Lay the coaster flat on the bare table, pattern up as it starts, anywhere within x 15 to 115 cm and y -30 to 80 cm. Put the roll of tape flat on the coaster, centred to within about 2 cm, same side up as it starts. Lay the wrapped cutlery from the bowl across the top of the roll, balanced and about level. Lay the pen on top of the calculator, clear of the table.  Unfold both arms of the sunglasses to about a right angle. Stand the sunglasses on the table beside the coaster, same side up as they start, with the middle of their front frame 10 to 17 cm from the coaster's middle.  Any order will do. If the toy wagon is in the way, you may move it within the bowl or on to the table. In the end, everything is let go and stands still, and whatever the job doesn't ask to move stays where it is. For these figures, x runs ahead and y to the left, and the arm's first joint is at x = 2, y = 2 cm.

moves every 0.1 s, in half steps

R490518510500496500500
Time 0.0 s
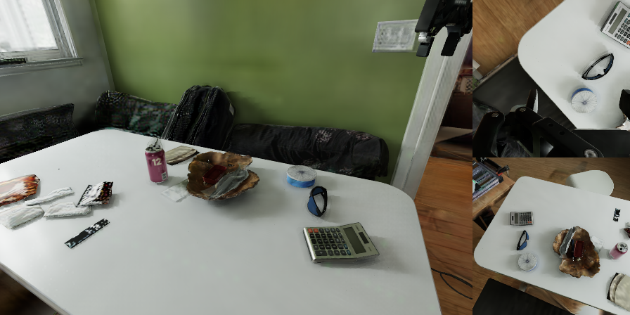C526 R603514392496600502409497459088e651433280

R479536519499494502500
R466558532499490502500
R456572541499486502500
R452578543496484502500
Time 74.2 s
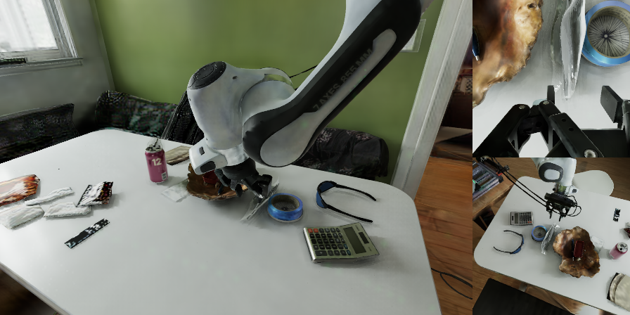C526 R502593381522591536586499449055e581467323

hold
hold
hold
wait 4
R504502498502500507476
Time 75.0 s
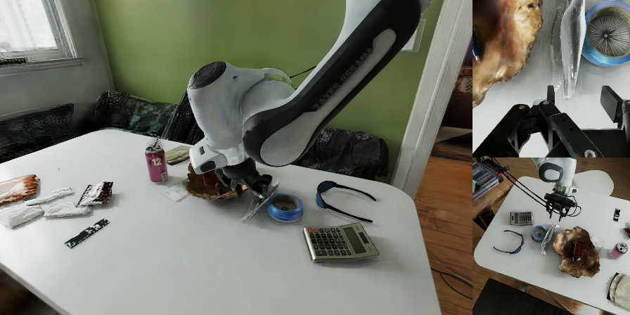C526 R502593381522591535586499449053e582466323

R507504498504498514476
R512508495508496528479
R522510492511494537488
R532510490511494543500
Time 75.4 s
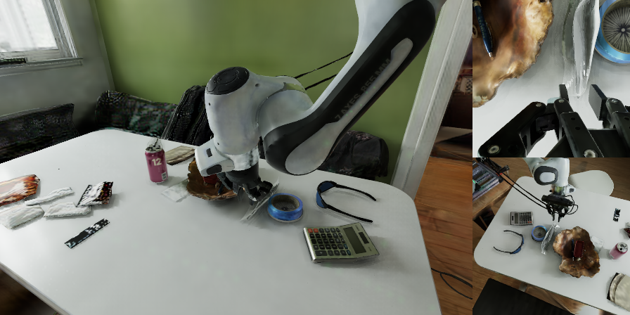C526 R500595382507591540586514452030e583464323

R540508486510494544500
R540504483512494546500
R538502479512494546500
R528500479510496542500
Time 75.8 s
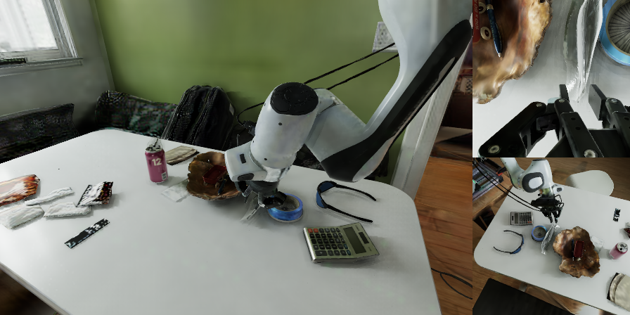C526 R504598381483587547582538458030e585461320

R525498479505498532500
R512498482505500525500
R506502492505500525500
R503512497505500522500e498508512
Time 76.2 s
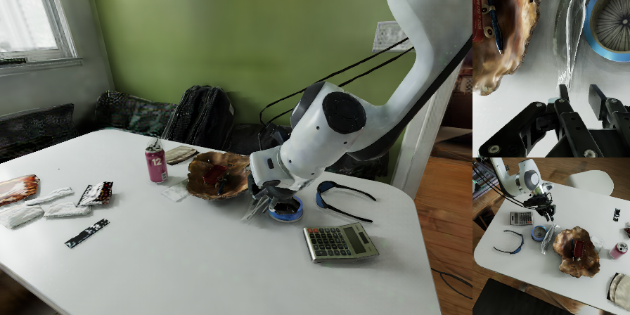C526 R508597378472583548578549460030e583460314

R492510506507498526500e512504539
R489510514508498535500
R486508520508498535500
R486506517507498532500
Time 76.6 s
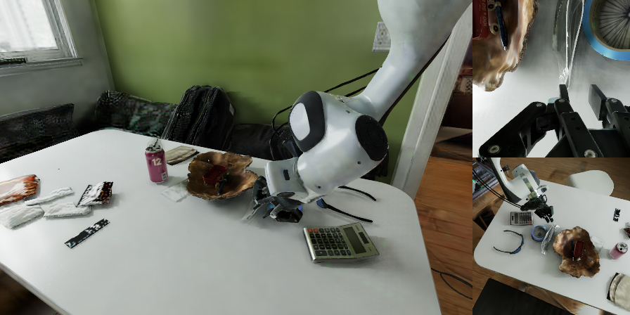C526 R508601378460577550571561465030e585461320

R485510519506500521500
R486516517504502511500
R485522516
R486522514
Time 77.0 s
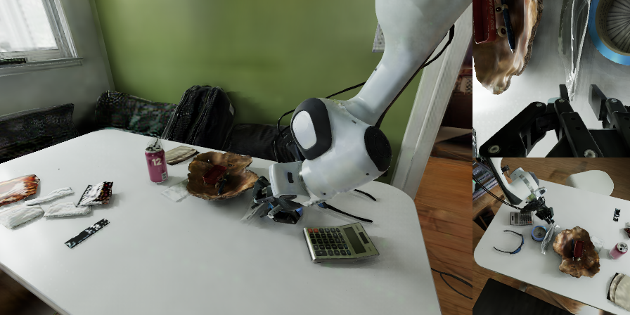C526 R507602380454572551566567466030e586461324

R485524516e491524524
R483524517e494524526
R485524521
R487524523
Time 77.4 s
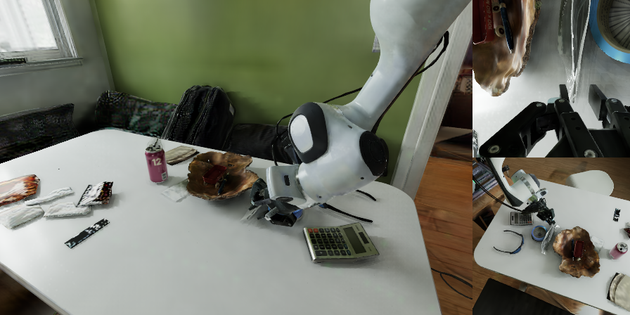C526 R505604381453572551564568464030e586463326

R485524524
R485522519
R489518514
R491514511
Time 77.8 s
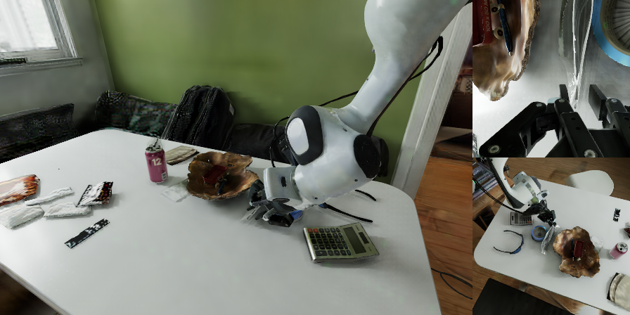C526 R504606382453572552564568464030e585465328

R494512511
R495510509
R497508510
R498508509
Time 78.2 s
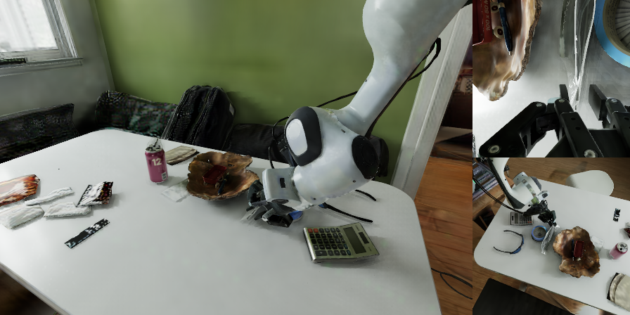C526 R504607383453572552565568465030e585466328

R498506506
R497504503
hold
hold
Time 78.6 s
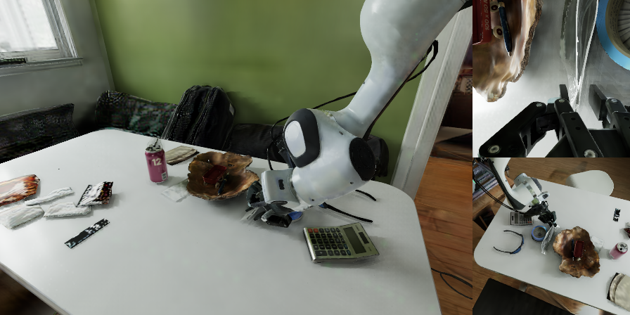C526 R503607384453572552566567466030e584467328

hold
hold
hold
R503498500500500500470
R503498500500500500470
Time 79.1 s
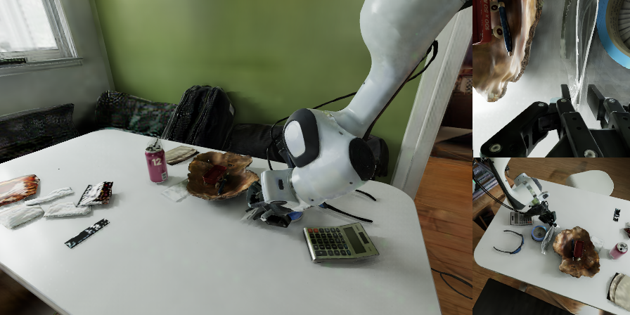C526 R503607384453572552565568466026e584467328

R503498500500500500474
R503498500500500500483
R503498500500500500492
R503498500500500500493
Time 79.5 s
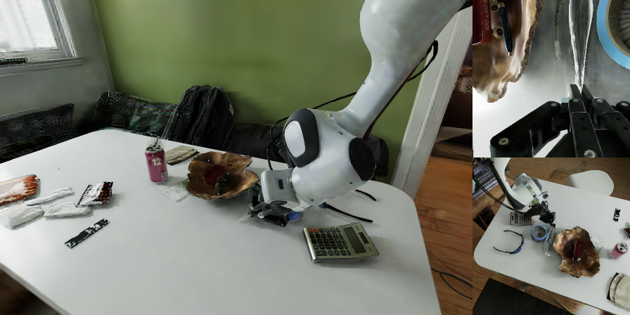C526 R503607384453572552565568466007e584467328

R503498500500500500493
R501498498500500500493
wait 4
R490496481
R476494463
R461494440
R450494423
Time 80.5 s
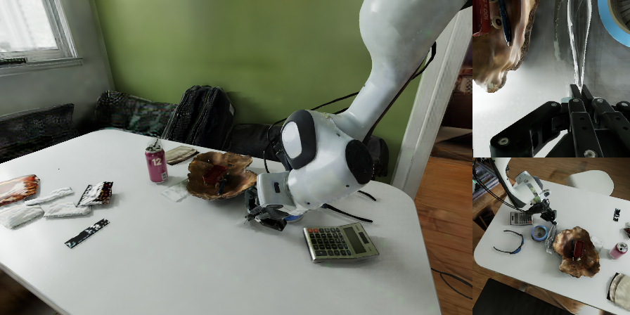C526 R500607379454572551565567465007e583467327

R450494423
R451496424
R453498428
R455498432
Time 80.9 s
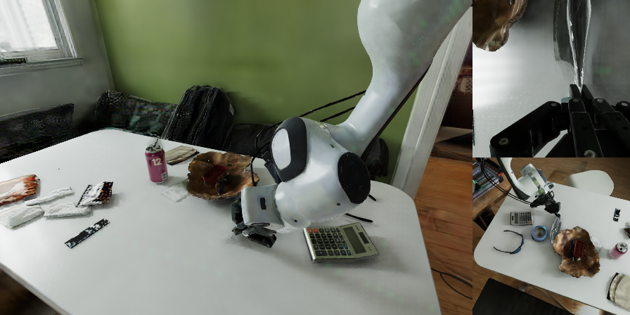C526 R492607366453572551565567465007e580467321

R453500431e483506468
R452502429e481510469
R462504451
R474506468
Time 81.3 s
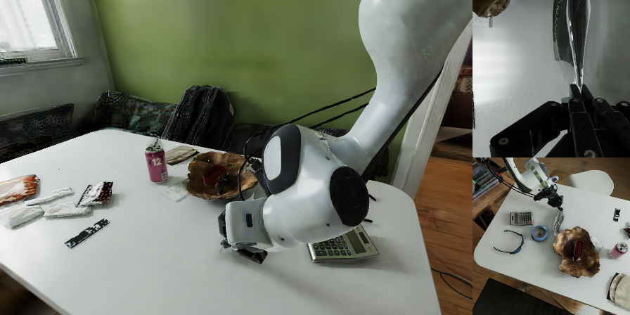C526 R486606355453572551565567466007e578467317

R480508484
R485508493
R487508494
R485508496502500501523
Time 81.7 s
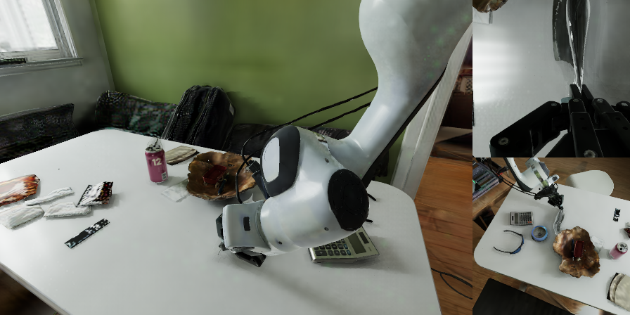C526 R485606354453572552566567466007e578467316

R485508496502500501523
R485508496502500501522
R487508497500500500513
R487508497
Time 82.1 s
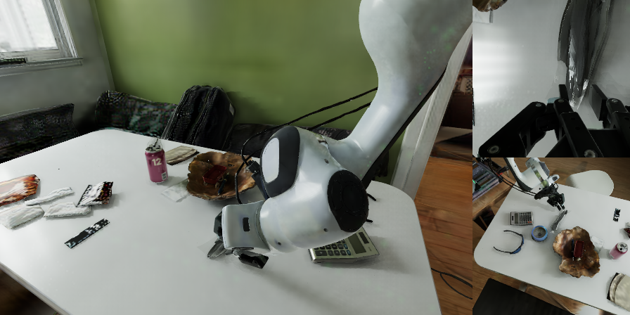C526 R485606354453572552565567466030e578467316

R488508498
R490508500
R496506502
R497502503
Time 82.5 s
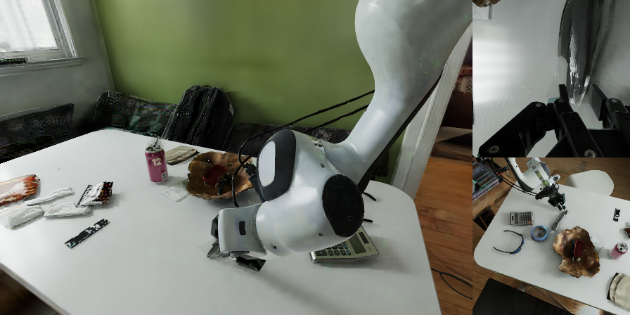C526 R483607353453572552565567466030e577469315

hold
hold
hold
R516498490
R531496481
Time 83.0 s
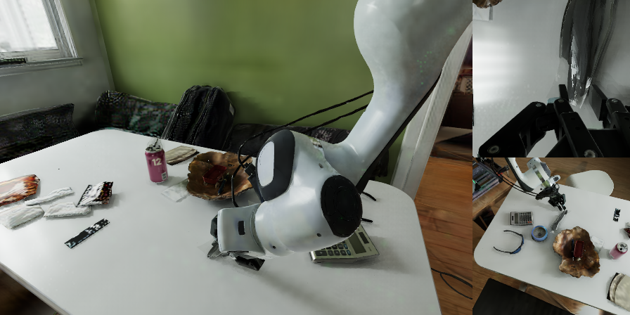C526 R483607354453571552565568466030e577469315

R541480479
R548462480
R547432497497500500500
R545408514494500498500
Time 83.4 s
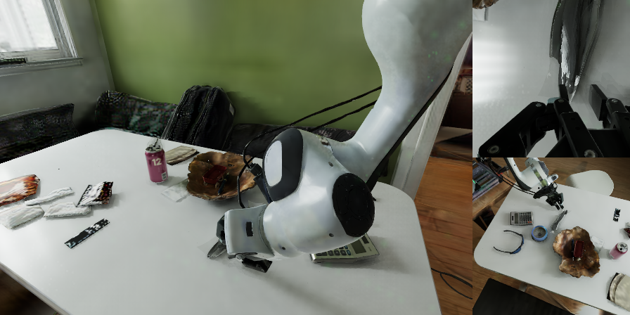C526 R487605352454573551567566466030e578466315

R544418525482500488500
R543436530472498477500
R540460527470498473530
R532478524474496478530
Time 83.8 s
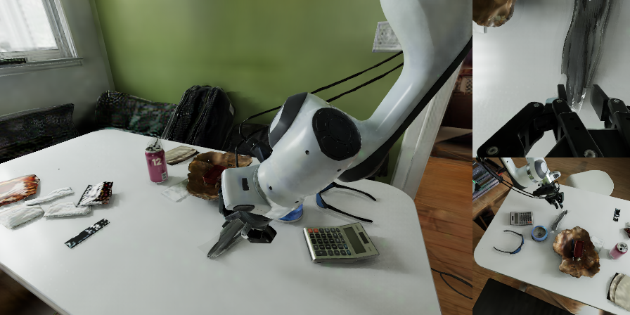C526 R490597358463582543573555458038e584461316

R529490516475496480527
R529496508478496482518
R528496510477496478509
R527494504478494482500
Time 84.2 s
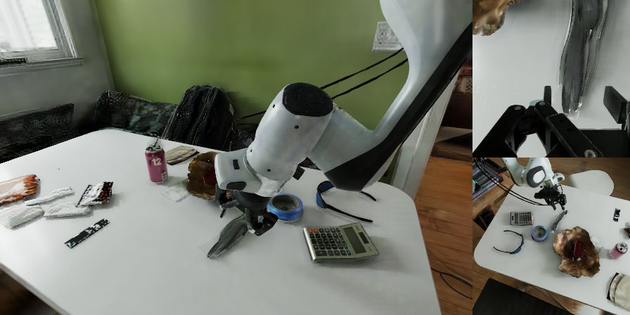C526 R491597361471590532577542453060e586460322

R531492515475494477500
R533492522470496470500
R531492525468496469500
R519494521473494476500
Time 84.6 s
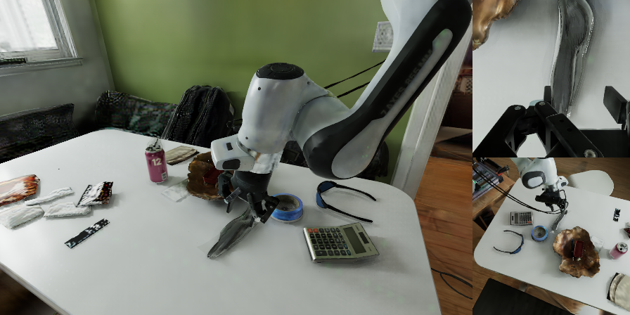C526 R495596365482596521582526449060e592460331

R509498518475494480500
R505506512478496482500
R502506510480498484500
R500504510481498485500
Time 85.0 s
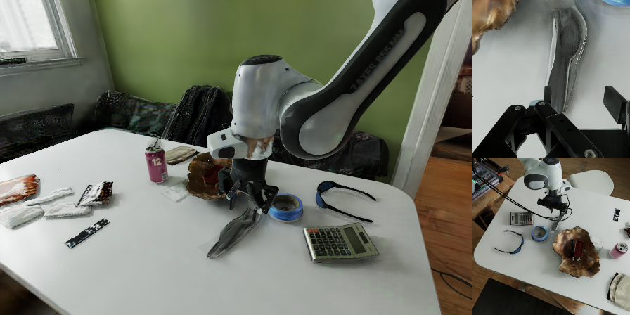C526 R498596369492599509585511448060e595463337

R499502507486498489500
R500500510486498489500
R501498511485498487500
R501498508486498489500
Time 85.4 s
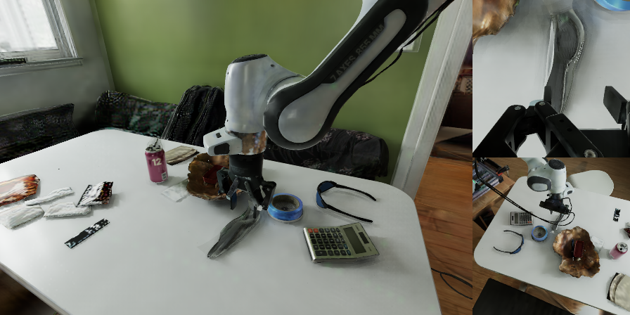C526 R498596370498600504586504448060e594465340

R498496506489500494500
R497498503493500496500
hold
R501496498
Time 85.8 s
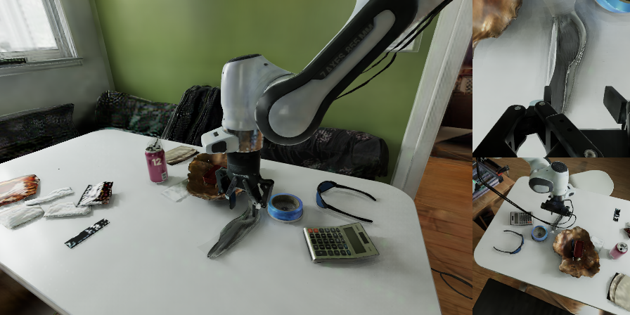C526 R498597371500600500586500448060e594468341

R501494498
R501494498
R502496501
hold
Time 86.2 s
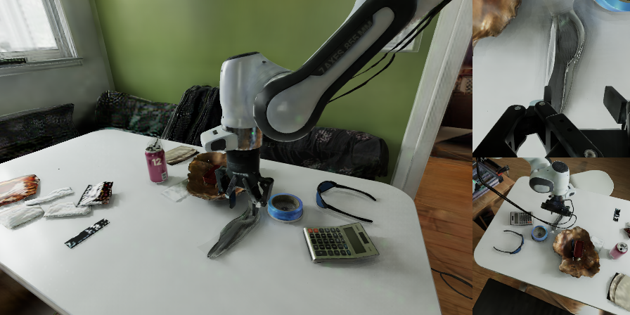C526 R498596371500600499586499448060e594468342

hold
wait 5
R494510501502506501500
R489520504502512501500
R482536506503522500500
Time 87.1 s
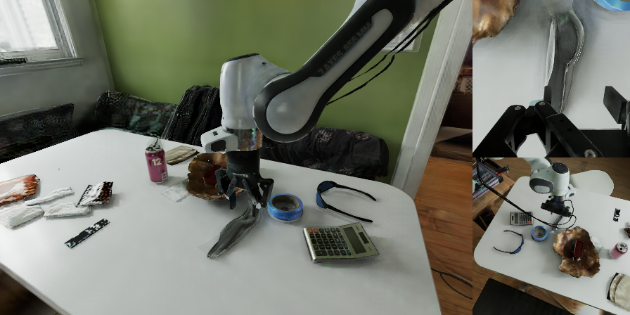C526 R498596371501600498585499448060e594468342

R475552508503532500500
R476544507504526501500
R479546506504518501500
R481544508506512502500
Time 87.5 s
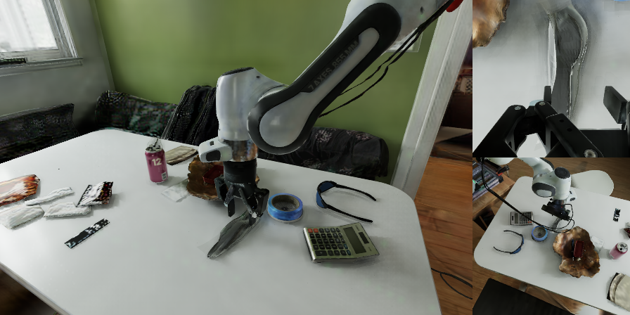C526 R496603370502600497579497439060e591473343

R484540510506510502500
R486538511507508504500
R486530511507506504500
R487524510507504504500
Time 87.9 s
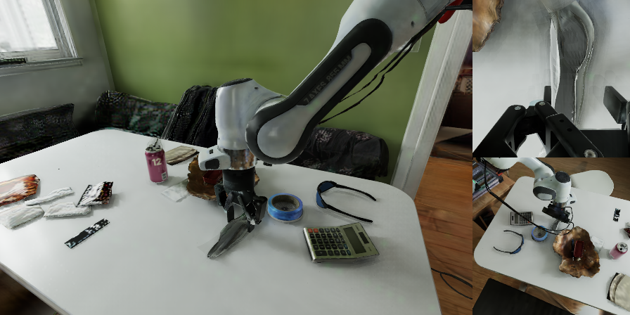C526 R496608371502600496578497438060e589477344

R488522511507504504500
R490522510507504504500
R490524510507504504500
R490524510509504502500
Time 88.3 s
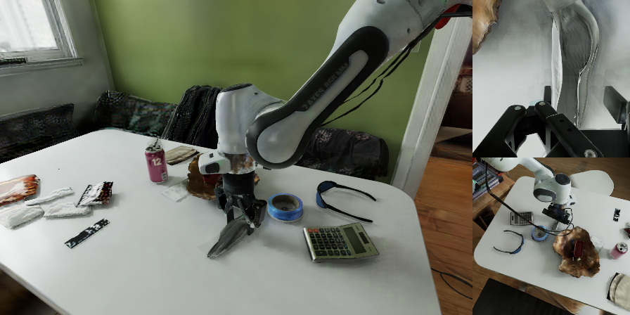C526 R495611371501600496578497438060e589479345

R490520510509504502500
R490514510509504502500
R491508508507504504500
R491504508507506504500
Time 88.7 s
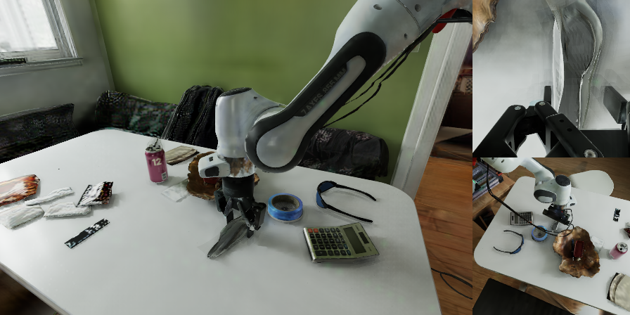C526 R495612371502600496578497438060e588480345

R492504509507506504500
R492504509507504504500
R495504506506504502500
R497502503
